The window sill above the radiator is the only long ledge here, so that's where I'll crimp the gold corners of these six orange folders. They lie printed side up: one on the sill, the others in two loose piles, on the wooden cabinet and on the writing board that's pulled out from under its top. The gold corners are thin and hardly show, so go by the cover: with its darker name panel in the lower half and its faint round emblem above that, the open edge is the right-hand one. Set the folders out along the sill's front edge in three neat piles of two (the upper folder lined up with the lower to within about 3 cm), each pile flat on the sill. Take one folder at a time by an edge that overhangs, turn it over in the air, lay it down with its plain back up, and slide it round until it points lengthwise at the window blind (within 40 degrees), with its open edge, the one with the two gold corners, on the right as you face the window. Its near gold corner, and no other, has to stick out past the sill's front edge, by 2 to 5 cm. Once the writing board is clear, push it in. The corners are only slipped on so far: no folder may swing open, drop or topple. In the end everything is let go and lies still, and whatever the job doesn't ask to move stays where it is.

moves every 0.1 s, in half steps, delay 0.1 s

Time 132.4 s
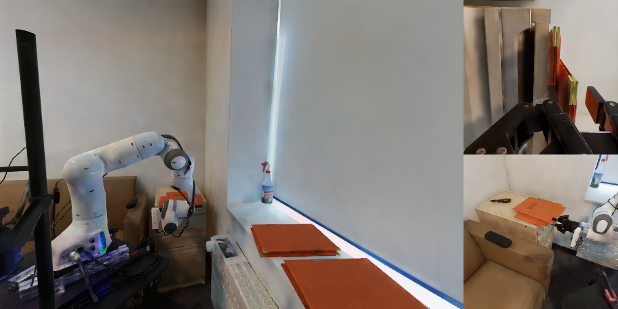C506 R386636585464500593501400500023e426525479

R500500500500500500477
R500498500500500500484
R500498500500500500484
R500498500500500500484
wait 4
R500464500
R500430500
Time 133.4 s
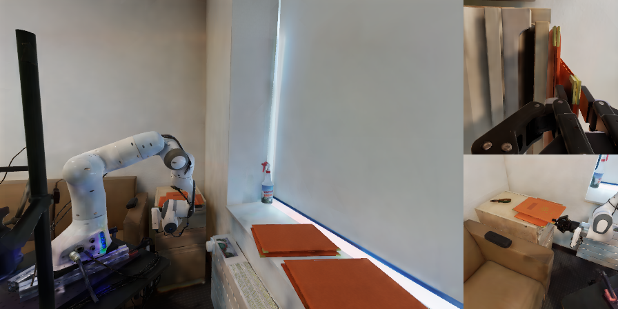C506 R386636585464500593501400500016e426524478

R523396483493486499490
R547370467483474497490
R562354449476464496490
R566344439470460493490
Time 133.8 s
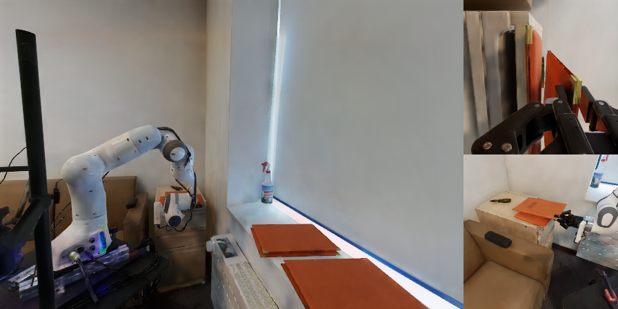C506 R389625582457504590502400506016e424512475

R558340433467460493490
R547344431466460492490
R538348431465464490490
R532350433467466490490
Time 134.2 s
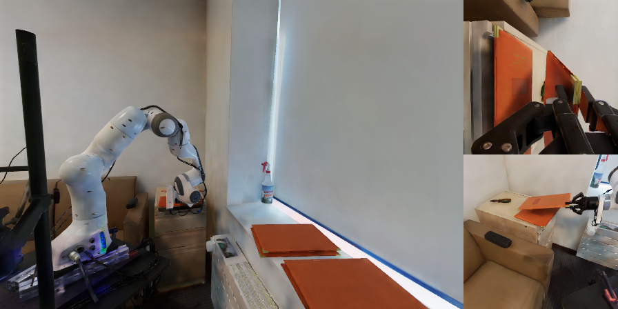C506 R400604572440521577496403523016e414488466

R527344433469468492490
R525342435470470493490
R522342432469472492490
R521344431469472492490
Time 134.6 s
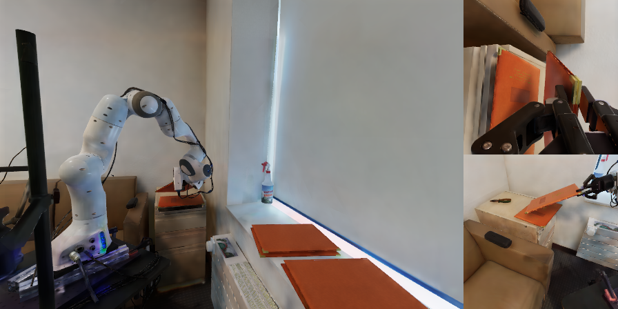C506 R406584562430538560485410540016e398471460

R518346431466472489490
R518350431466472486490
R514362432465472485490
R513374434463472483490
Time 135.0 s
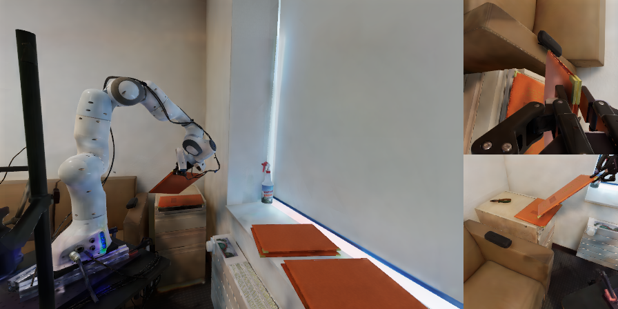C506 R408564549426555540472421555016e384463454

R511390438463472483490
R511402441463472480490
R513416448463474480490
R513426453465474479490
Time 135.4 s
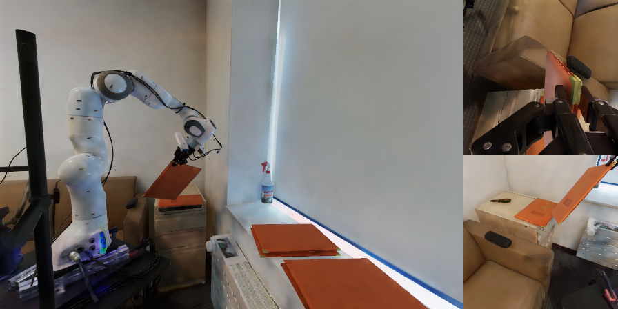C506 R410550536430570517456440567016e374459451

R511436460463474477490
R513444465465474476490
R514452469466474475490
R517458472466474475490
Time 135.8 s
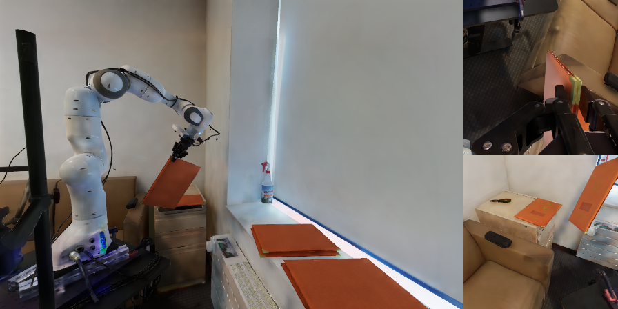C506 R412543527441580493441463572016e371459451

R517466475466474472490
R520472477466474472490
R521478482467474470490
R523482483469474469490
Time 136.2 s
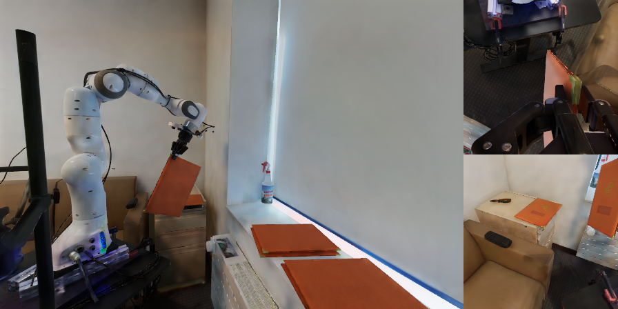C506 R415540519458586470429489569016e369459452

R527488487472474469490
R530492490473474468490
R533498493472474466490
R535506493473474465490
